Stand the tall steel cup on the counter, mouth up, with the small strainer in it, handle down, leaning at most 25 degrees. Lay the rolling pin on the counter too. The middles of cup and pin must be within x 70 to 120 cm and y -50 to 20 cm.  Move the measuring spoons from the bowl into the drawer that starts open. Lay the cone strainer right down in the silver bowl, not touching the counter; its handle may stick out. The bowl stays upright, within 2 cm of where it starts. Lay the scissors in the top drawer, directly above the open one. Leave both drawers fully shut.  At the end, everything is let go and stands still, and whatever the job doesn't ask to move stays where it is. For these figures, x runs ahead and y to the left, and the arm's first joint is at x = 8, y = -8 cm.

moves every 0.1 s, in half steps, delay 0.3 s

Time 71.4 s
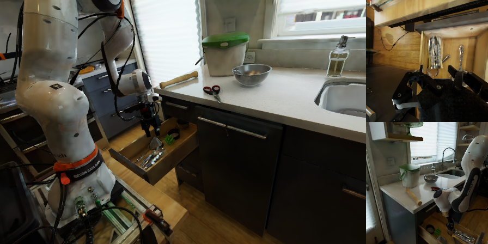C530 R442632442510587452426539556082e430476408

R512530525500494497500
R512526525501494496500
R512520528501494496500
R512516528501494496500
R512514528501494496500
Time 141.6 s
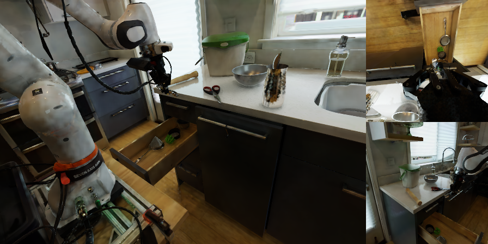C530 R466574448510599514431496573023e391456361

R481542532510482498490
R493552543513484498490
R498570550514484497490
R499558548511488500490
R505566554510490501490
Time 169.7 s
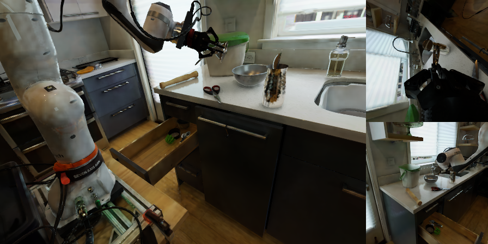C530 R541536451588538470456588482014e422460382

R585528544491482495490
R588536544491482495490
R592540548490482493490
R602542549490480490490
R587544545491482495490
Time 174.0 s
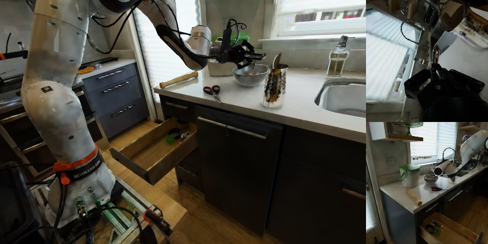C530 R581551462596521481473590465014e447480400

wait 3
R500516500
R500532500
R501546501
R503554503
R506544505
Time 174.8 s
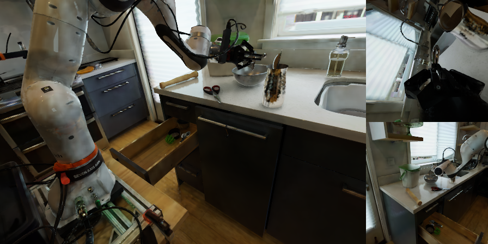C530 R580552462596521481473590465014e447480400

R507542507
R510536507
R510534507
R510526507
R510524507
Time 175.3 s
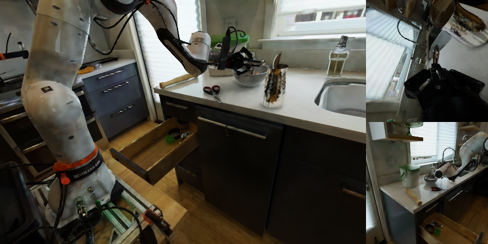C530 R579560461596522481472590465014e448481401

R510522507
R512522508
R512524508
R512522508
R512516508
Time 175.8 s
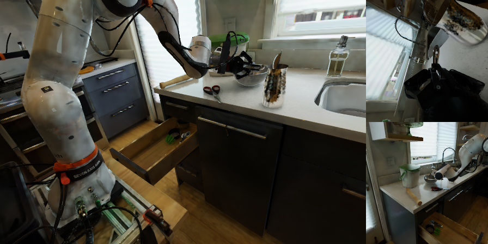C530 R579564461596523482472590465014e449483402

R512510508500504494490
R513504509500504494490
R513502509500504494490
R513502509497502494490
R513502509497502494490
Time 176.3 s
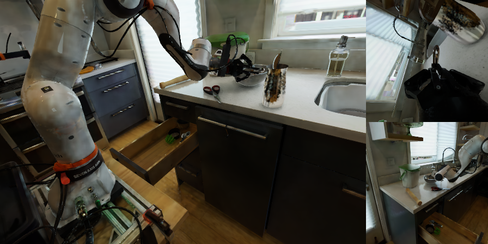C530 R579566461596523482472590466014e450484403

R512502508498502496490
R510500507
R506500503
hold
hold
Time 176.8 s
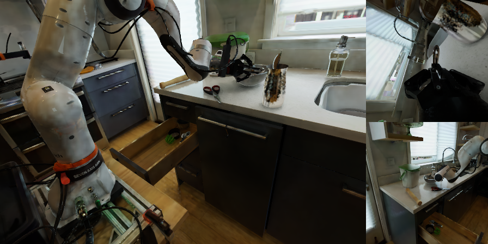C530 R580567462596522482473590465014e450485404

R498498496
R498498496
R497498497
R497500497
R497500497
R497500497
R497500497
R497500497
R497500497
R497500497
R497500497
R497500497
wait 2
R497498497500500500518
R497498497500500500518
R497500497500500500518
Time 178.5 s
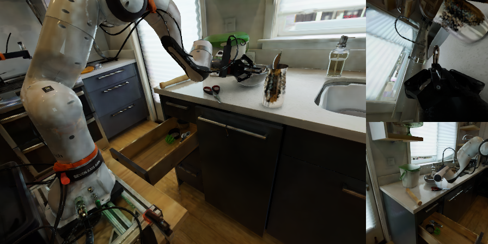C530 R581567462596521481473590466014e451486404

R497502497500500500509
R497502497
R499502499
hold
hold
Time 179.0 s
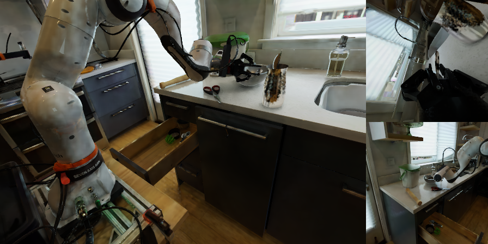C530 R581566462596521481473590466032e450485404

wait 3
R478492506
R455484510
R430474514
R411466513
R401460501
R399456488
R403454478
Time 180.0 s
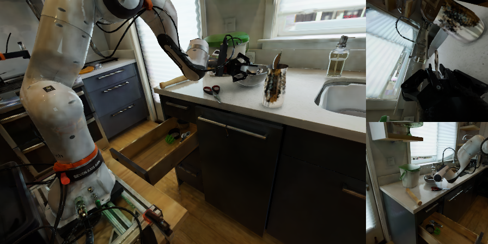C530 R574564464596521481474590466032e446482403

R406454472
R406454469
R403454470
R423462477
R419468482501502501500
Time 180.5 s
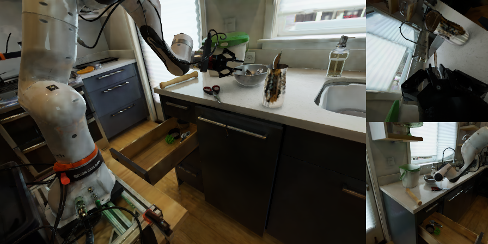C530 R558557462596521481474590466032e437473399

R415474486
R406476489503504503500
R423480494
R421486500504504501500
R418492506506506503500
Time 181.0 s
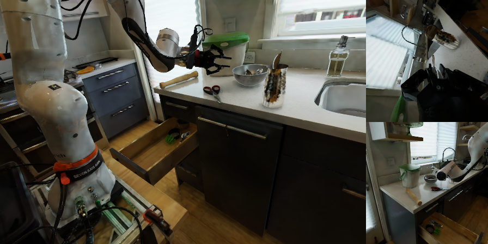C530 R542551459596522480472590467032e428465392

R408500510507506504500
R425500513506504503500
R424502517506506503494
R423506516509506503494
R414510521510508504495
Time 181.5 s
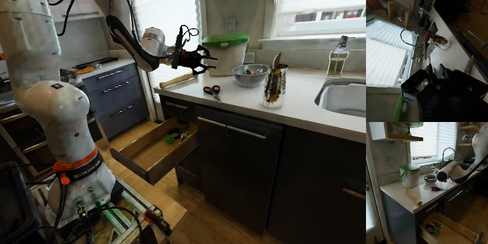C530 R527551460594525479469590470032e422462389

R430508519507506504500
R429508521507506504500
R426508521507506504500
R416512523510508504500
R429508521509506503500
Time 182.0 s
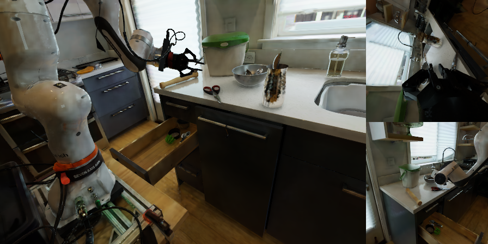C530 R513554462593529476466591476026e418461389

R426508524509506503494
R423510524507506504494
R416512526509508505500
R430510525507506504500
R429510527507506504500
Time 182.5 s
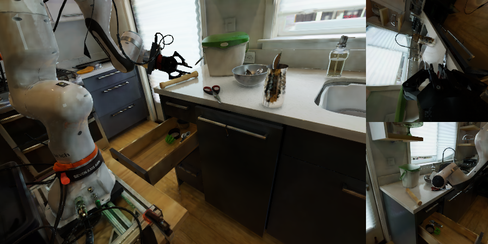C530 R498556465591532474463591482020e415461390

R426512530509506505500
R416516531512508505500
R432512532509506505500
R428512537507508504495
R425516539509508505495
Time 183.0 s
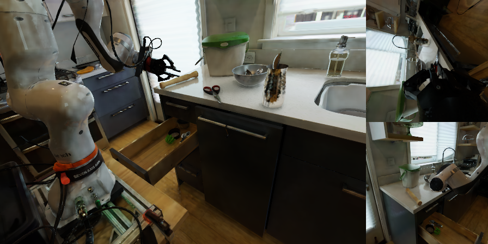C530 R483559467589536473460591488020e412461391

R415520541509510505500
R431520539507508504500
R426522541507508504500
R424526541507510507500
R415530541509510508500
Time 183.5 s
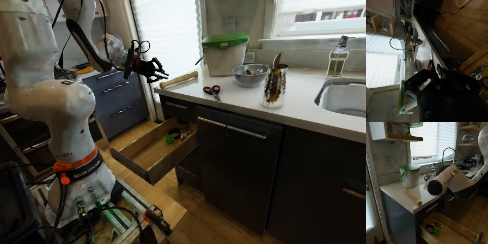C530 R469561469588540473457590494015e409462393

R429524538507508507500
R425528537506508505494
R421530535506510505494
R412536536507512507500
R426532535506510505500
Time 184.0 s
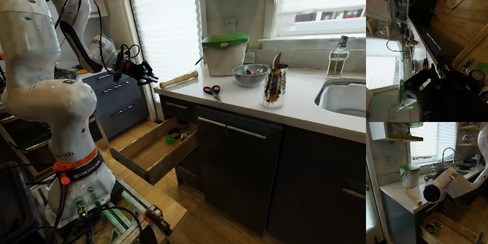C530 R455565472586543472455589500013e407463396

R425536534506510505500
R422540531506512505500
R412544530506512505500
R426538530504510504500
R423542527504512504492
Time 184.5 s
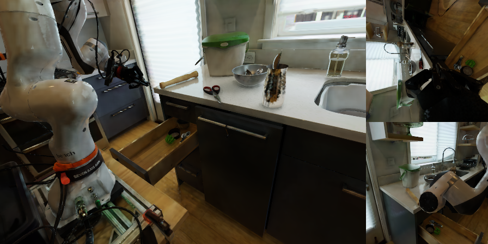C530 R442570473583547470453588506009e405466401

R420546524504512504492
R413552523504514504494
R427544522504512504500
R427548520503512503500
R424554517502514504500
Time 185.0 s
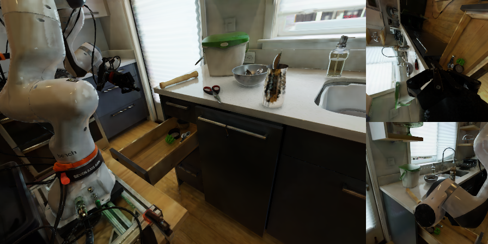C530 R428577474581549468452587512000e403470407

R416560514503514506500
R428552515502512504500
R428556512503512503500
R428560510501514501500
R422568507501516501500
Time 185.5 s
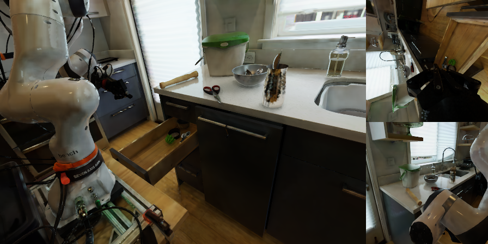C530 R415585473579551465452586517000e400475413

R434558509500512503500
R434562507500512503500
R432566502500514503500
R426572500499516501500e484572556
R438562502499514501500e486566550
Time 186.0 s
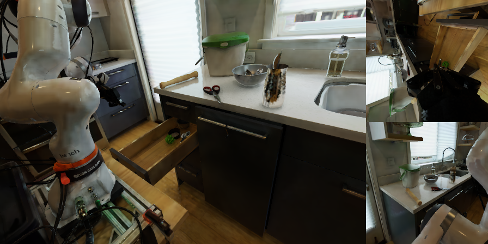C530 R405594471577551462453586521000e396482420

R438568499499514501500
R438574497499516501500
R433580492497516500500
R443566496497514500500
R443570494499514499500
